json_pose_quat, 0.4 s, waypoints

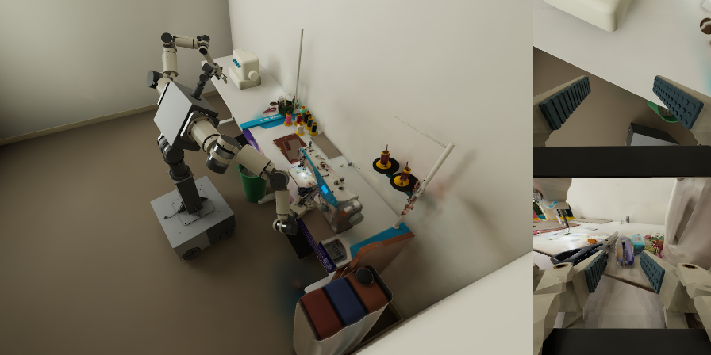R 560 -696 20, 95 22 -24, 22 -97 0, 44. L 639 470 208, 41 11 -91, 26 -97 0, 76. Base. Head -46 47. Camera -160 -1274 1254, 37 53 -76, 82 -57 0
{"right": {"position": [0.560, -0.696, 0.020], "rotation": [0.068, -0.783, -0.089, -0.611], "gripper": 0.044}, "left": {"position": [0.639, 0.470, 0.208], "rotation": [0.030, -0.968, -0.127, -0.215], "gripper": 0.076}, "base": [0.000, 0.000, 0.000], "head": [-0.800, 0.821]}

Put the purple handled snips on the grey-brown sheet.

{"right": {"position": [0.569, -0.695, 0.020], "rotation": [0.062, -0.807, -0.086, -0.580], "gripper": 0.031}, "head": [-0.799, 0.823]}
